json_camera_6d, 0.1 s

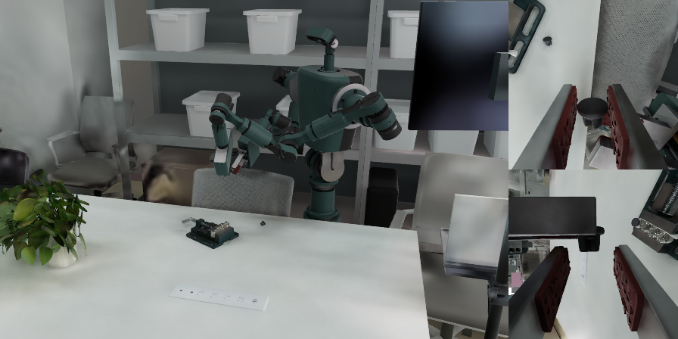R -69 -3 1817, -46 74 -49, 7 58 81, 26. L -98 0 1805, 7 59 81, 10 -81 58, 17. Camera 870, 0 -94 -34
{"right": {"position": [-0.069, -0.003, 1.817], "rotation": [-0.886, -0.338, 0.319, 0.073, 0.577, 0.813], "gripper": 0.026}, "left": {"position": [-0.098, 0.000, 1.805], "rotation": [-0.993, -0.036, 0.116, 0.097, -0.808, 0.582], "gripper": 0.017}}

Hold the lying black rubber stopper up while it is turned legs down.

{"right": {"position": [-0.074, 0.002, 1.812], "rotation": [-0.886, -0.331, 0.325, 0.081, 0.578, 0.812], "gripper": 0.023}, "left": {"position": [-0.098, 0.000, 1.805], "rotation": [-0.993, -0.037, 0.115, 0.098, -0.808, 0.581], "gripper": 0.012}}
